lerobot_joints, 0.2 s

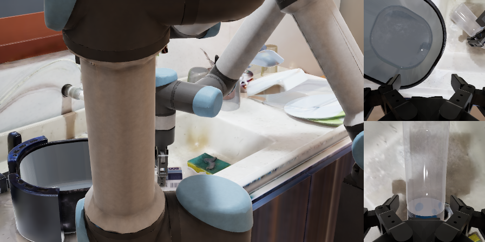R joints -161 -55 114 -150 -88 -36, 479 7 -63, 2 4 -100, 82 -58 -1, 85. L joints -215 -107 126 -109 -90 -40, 362 215 195, 0 1 -100, 9 -100 -1, 85. Camera -449 796 636, 67 -63 -40, -69 -73 0
{"right_j1.pos": -161.3, "right_j2.pos": -55.2, "right_j3.pos": 113.9, "right_j4.pos": -150.2, "right_j5.pos": -88.5, "right_j6.pos": -36.1, "right_grip.pos": 100, "left_j1.pos": -215.0, "left_j2.pos": -106.7, "left_j3.pos": 126.1, "left_j4.pos": -109.4, "left_j5.pos": -89.8, "left_j6.pos": -39.9, "left_grip.pos": 100}

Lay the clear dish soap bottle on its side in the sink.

{"right_j1.pos": -161.4, "right_j2.pos": -58.2, "right_j3.pos": 113.6, "right_j4.pos": -147.1, "right_j5.pos": -88.3, "right_j6.pos": -36.2, "right_grip.pos": 100, "left_j1.pos": -215.0, "left_j2.pos": -106.7, "left_j3.pos": 126.1, "left_j4.pos": -109.4, "left_j5.pos": -89.8, "left_j6.pos": -39.9, "left_grip.pos": 100}
